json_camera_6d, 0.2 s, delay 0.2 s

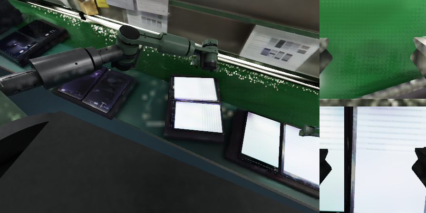R 591 119 586, 10 25 96, 93 32 -18, 75. L 263 -225 901, 22 4 98, 92 34 -22, 75. Base. Head 23 60. Camera 710, -1 -50 -86
{"right": {"position": [0.591, 0.119, 0.586], "rotation": [0.350, -0.914, 0.203, 0.932, 0.318, -0.177], "gripper": 0.075}, "left": {"position": [0.263, -0.225, 0.901], "rotation": [0.338, -0.940, -0.041, 0.915, 0.339, -0.218], "gripper": 0.075}, "base": [0.000, 0.000, 0.000], "head": [0.400, 1.046]}

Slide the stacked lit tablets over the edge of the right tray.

{"right": {"position": [0.591, 0.119, 0.586], "rotation": [0.351, -0.914, 0.203, 0.931, 0.318, -0.176], "gripper": 0.075}, "left": {"position": [0.263, -0.213, 0.921], "rotation": [0.339, -0.940, -0.043, 0.915, 0.340, -0.218], "gripper": 0.075}, "base": [0.000, 0.000, 0.000], "head": [0.398, 1.044]}
